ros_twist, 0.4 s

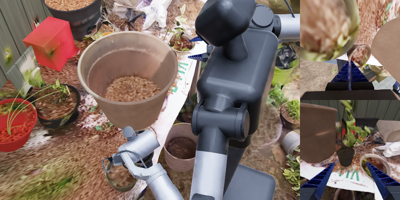R 241 -323 156, 93 25 -28, 26 -96 3, 103. L 223 239 88, 14 -35 -93, 55 -75 36, 6. Camera -43 785 1269, 24 -55 -80, -92 -40 -1

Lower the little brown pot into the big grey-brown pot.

right_twist: {linear: {x: 0.000, y: 0.000, z: 0.000}, angular: {x: 0.00, y: 0.00, z: 0.00}}
right_gripper: {position: 0.103}
left_twist: {linear: {x: -0.015, y: 0.014, z: 0.072}, angular: {x: 0.00, y: 0.00, z: 0.01}}
left_gripper: {position: 0.000}
